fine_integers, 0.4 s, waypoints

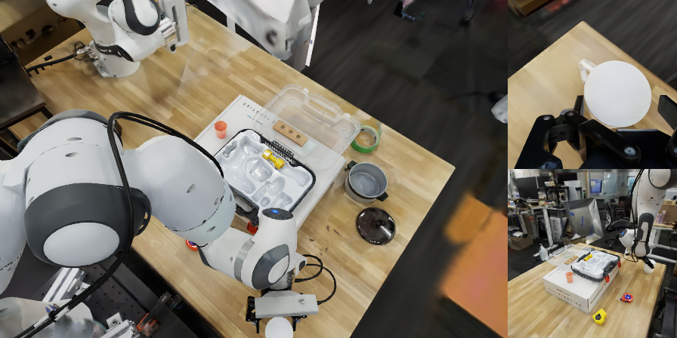R 317 -393 62, -50 -42 -75, -67 74 3, 89. Camera 269 -351 1001, 36 28 -89, 62 -78 1
31658,-39310,6177,8856,-22804,2982,8936

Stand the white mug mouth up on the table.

31453,-40386,4604,9013,-22873,3281,8940
